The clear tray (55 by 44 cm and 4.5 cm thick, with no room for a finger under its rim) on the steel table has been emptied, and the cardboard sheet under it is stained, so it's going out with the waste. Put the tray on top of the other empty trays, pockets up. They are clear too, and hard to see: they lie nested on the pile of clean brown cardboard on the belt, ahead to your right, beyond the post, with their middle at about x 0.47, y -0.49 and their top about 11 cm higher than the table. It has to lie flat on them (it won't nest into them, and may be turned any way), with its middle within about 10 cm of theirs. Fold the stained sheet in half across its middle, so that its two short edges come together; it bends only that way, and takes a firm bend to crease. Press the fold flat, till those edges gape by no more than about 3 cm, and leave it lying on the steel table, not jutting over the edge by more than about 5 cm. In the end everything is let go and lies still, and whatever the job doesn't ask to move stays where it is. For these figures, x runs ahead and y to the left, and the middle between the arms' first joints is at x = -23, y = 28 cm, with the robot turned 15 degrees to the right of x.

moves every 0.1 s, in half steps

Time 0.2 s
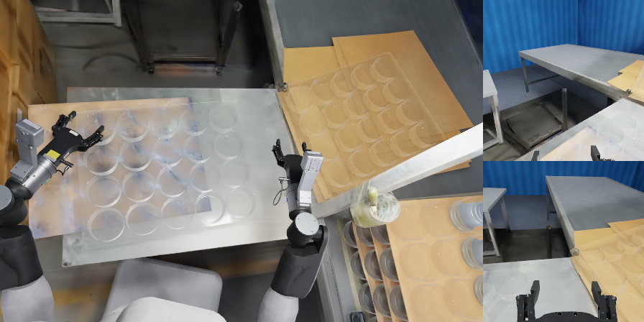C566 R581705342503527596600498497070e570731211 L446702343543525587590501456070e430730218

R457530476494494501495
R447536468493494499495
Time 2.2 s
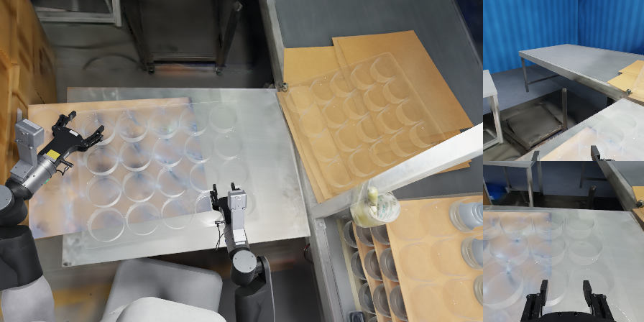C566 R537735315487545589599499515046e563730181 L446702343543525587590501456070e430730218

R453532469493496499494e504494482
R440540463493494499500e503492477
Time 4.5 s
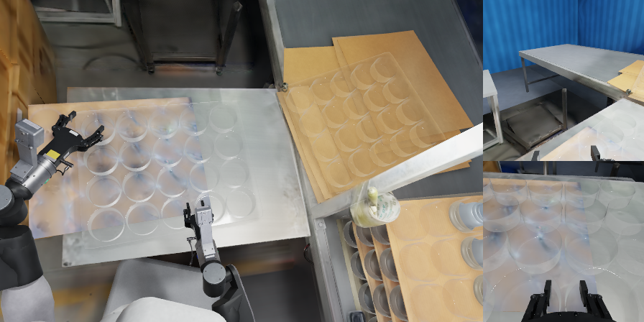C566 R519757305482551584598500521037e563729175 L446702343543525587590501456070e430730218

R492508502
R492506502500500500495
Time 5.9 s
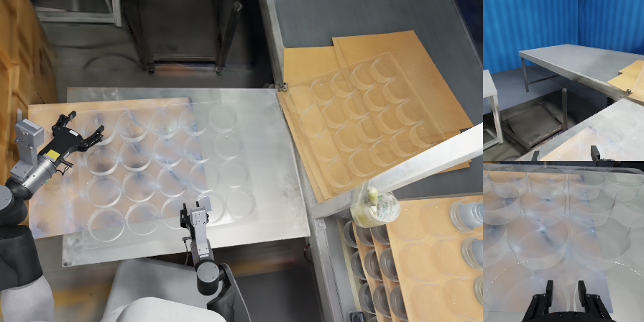C566 R516764306482551584598500520033e563729177 L446702343543525587590501456070e430730218

R502516499
R502518499e511500508
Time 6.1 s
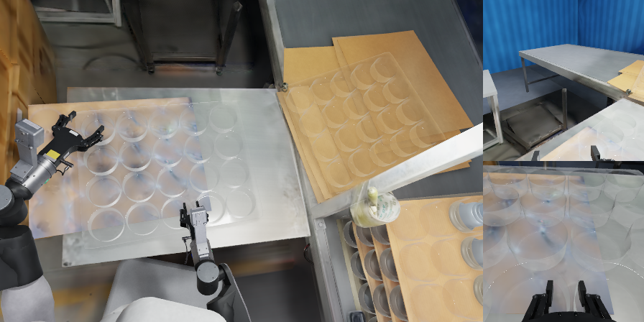C566 R516764306482550585598501520033e563729177 L446702343543525587590501456070e430730218

R500500500500500500500
R500500500
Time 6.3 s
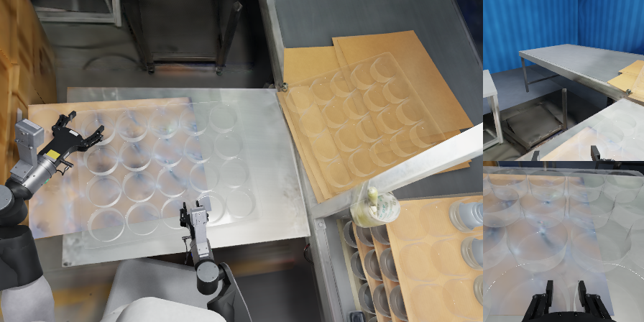C566 R516764307482549585598500520033e564729178 L446702343543525587590501456070e430730218

hold
hold
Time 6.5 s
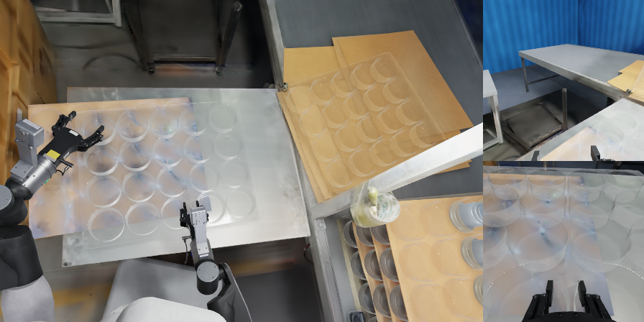C566 R516764307482550585598500520033e564729178 L446702343543525587590501456070e430730218

R500502500500500500468
R500502500500500500468
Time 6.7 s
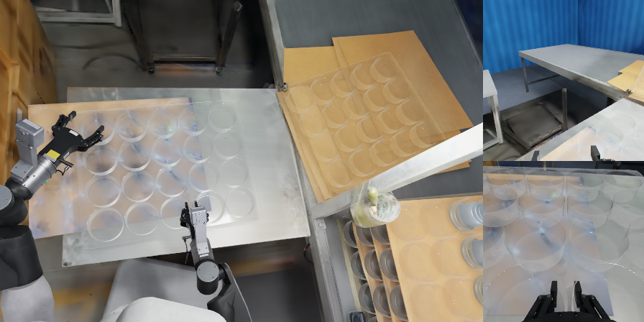C566 R516764307482549585598500520014e564729178 L446702343543525587590501456070e430730218

R499504498500500500479
R499504498498500501494
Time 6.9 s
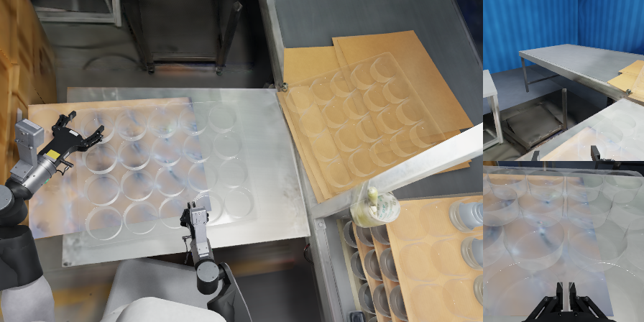C566 R516764307483549585598500520007e564729178 L446702343543525587590501456070e430730218

R499502498498500501494
R499502498500500500494
R499490498
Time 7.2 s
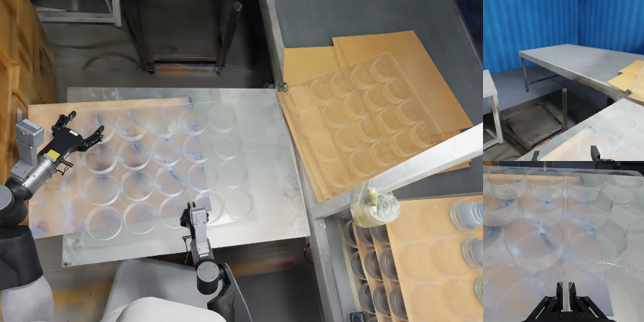C566 R516764307482550585598500520007e564729178 L446702343543525587590501456070e430730218

R499478498
R500456500
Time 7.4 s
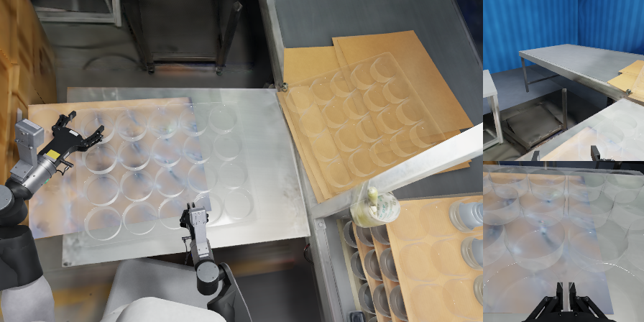C566 R516763306482551584598500520007e564729178 L446702343543525587590501456070e430730218

R502436503
R501450506
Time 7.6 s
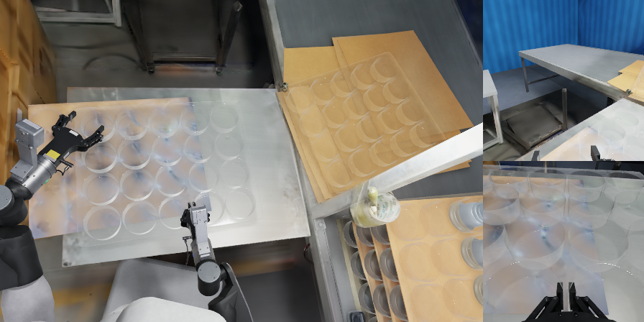C566 R516758306482551584598500520006e564729178 L446702343543525587590501456070e430730218

R499472507
R500488504
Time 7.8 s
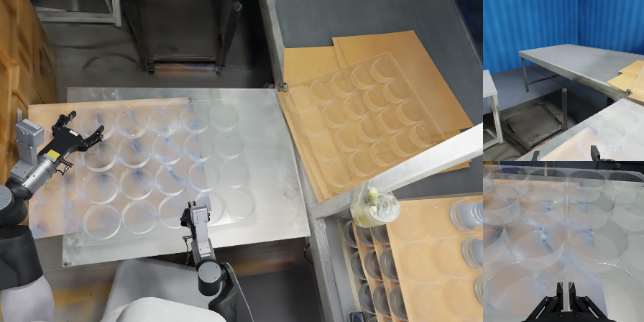C566 R516757306482551584598500520006e564729178 L446702343543525587590501456070e430730218

R500488504
R500488504
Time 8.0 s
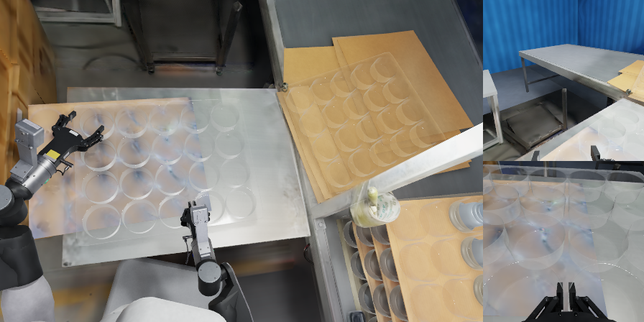C566 R516757306482550585598500520006e564729178 L446702343543525587590501456070e430730218

R500492504
R500494504
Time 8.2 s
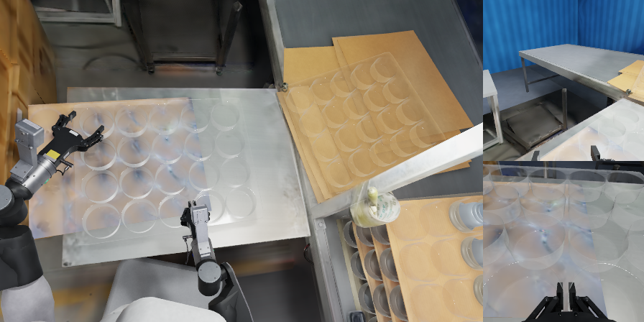C566 R516756306482550585598500520006e563729178 L446702343543525587590501456070e430730218

R501496502
hold
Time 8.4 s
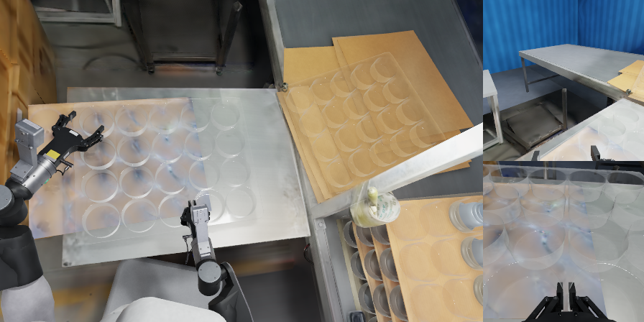C566 R516756306482550585598501520006e563729178 L446702343543525587590501456070e430730218

hold
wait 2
R510492510
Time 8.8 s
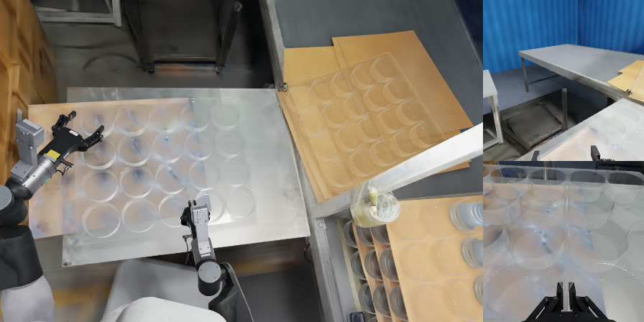C566 R516756306482549585598500520006e563729178 L446702343543525587590501456070e430730218

R519484521498502501495
R542462545500506500495
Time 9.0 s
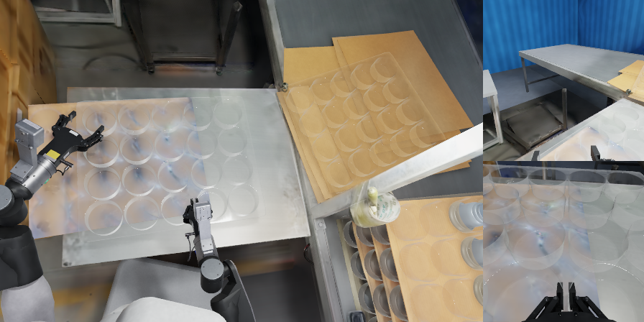C566 R519754309483551584598501519006e563730180 L446702343543525587590501456070e430730218

R555444561500506500495
R567430575502508499495
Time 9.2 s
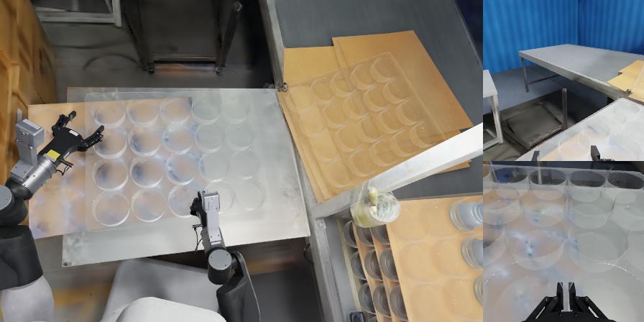C566 R524749315485552584598501517006e563731186 L446702343543525587590501456070e430730218

R570426580502508499495
R571424582503508501495
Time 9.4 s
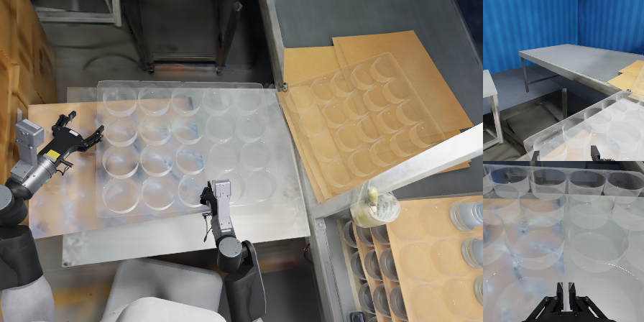C566 R531743322487552584599500515006e563733193 L446702343543525587590501456070e430730218

R571424582503508501495
R567440570502508499495e521498582
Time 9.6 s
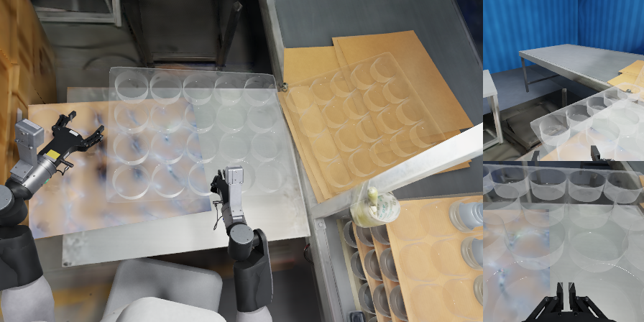C566 R538736329489552585599501512006e564733201 L446702343543525587590501456070e430730218

R558454559502508499495e524494567
R558464550501510497495
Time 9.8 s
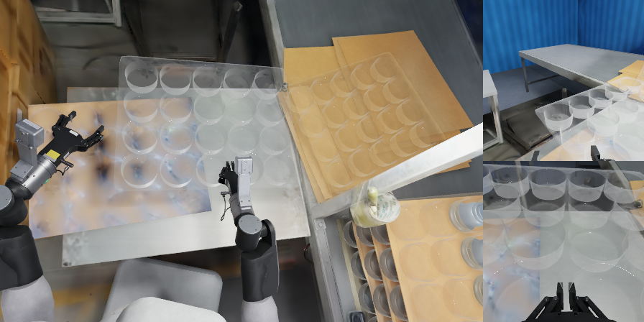C566 R543733334492552585600500510006e566732207 L446702343543525587590501456070e430730218

R538478531500506500495
R539486529501508502495
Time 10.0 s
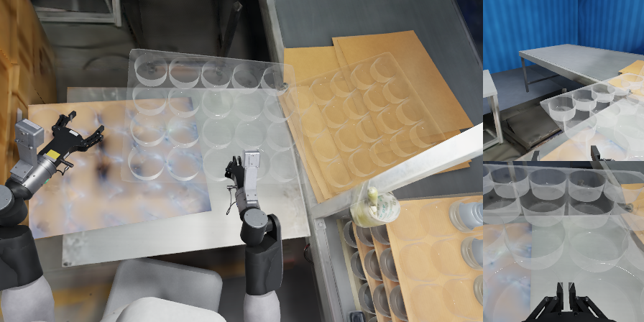C566 R547730337494551586600500507006e566732211 L446702343543525587590501456070e430730218

R553494532498512501495
R568492540500516500495e518490536
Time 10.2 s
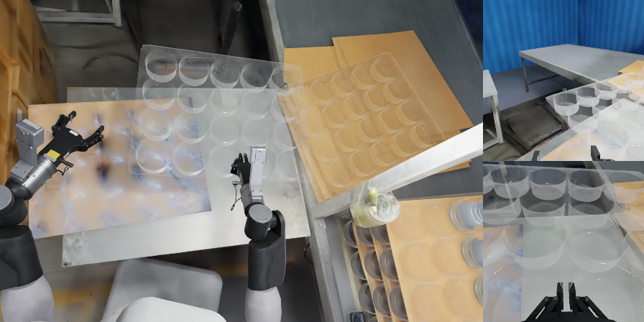C566 R553730341498552585600501502006e567731213 L446702343543525587590501456070e430730218

R543492527500510500495e521492525
R549496525499512498495
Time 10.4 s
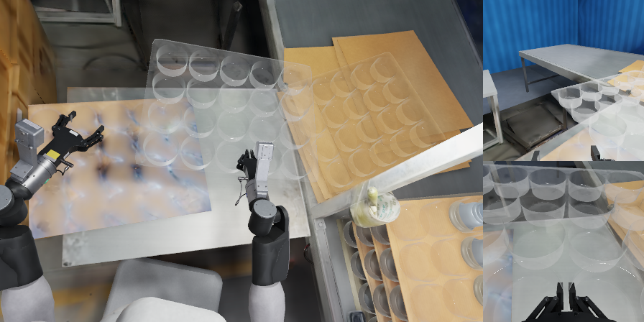C566 R557729343501552585600500499006e569730216 L446702343543525587590501456070e430730218

R558498529500514500495
R571498536500518500495
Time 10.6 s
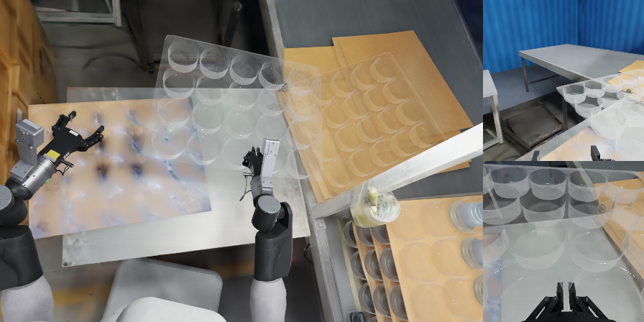C566 R563729346506552585600500493006e569730218 L446702343543525587590501456070e430730218

R547498526500512500495
R547496526500512500495e515490523
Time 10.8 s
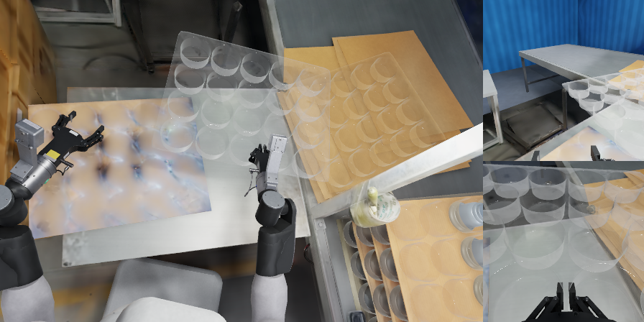C566 R568729349509552585599500489006e569729221 L446702343543525587590501456070e430730218

R556496530501514502495e520488528
R572496535501518497495
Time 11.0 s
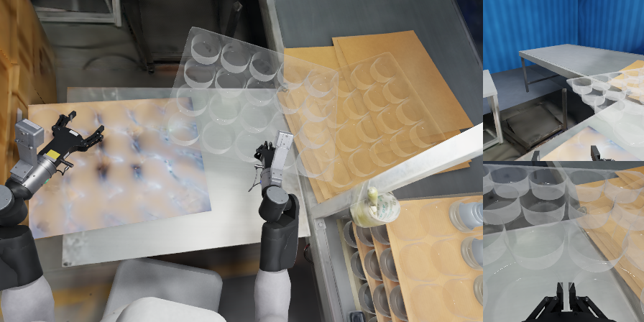C566 R574729352514552584599500483006e571728223 L446702343543525587590501456070e430730218

R550498524500512500495
R549498525500512500495
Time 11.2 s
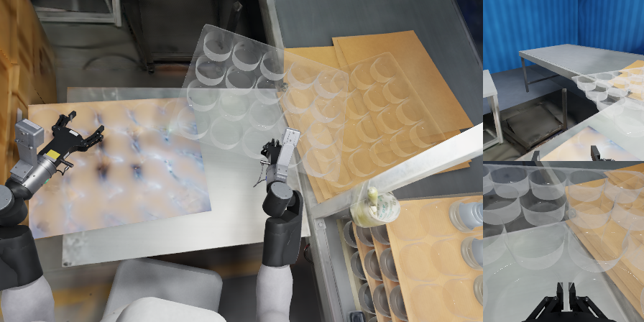C566 R579729354518552584598500479006e571727226 L446702343543525587590501456070e430730218

R556498530501514502495
R568496535500518500495
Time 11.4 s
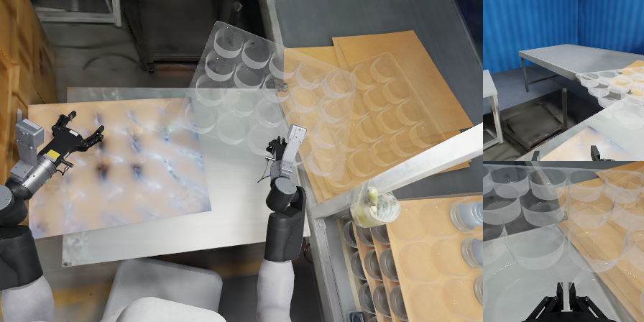C566 R585729357522552583597500474006e572726228 L446702343543525587590501456070e430730218

R547496526500512500495e516484528
R546494525500512500495e519482526
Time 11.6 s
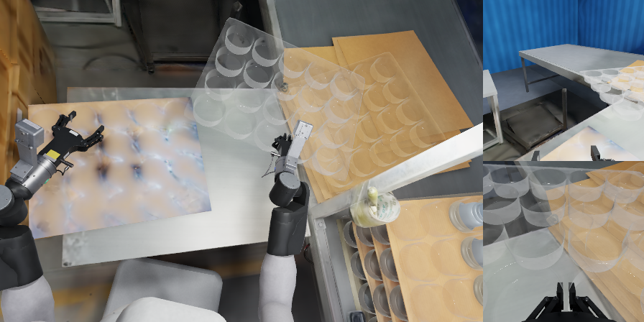C566 R589729360526552582595500470006e573724231 L446702343543525587590501456070e430730218

R562498525499516498495
R574496529500520500495
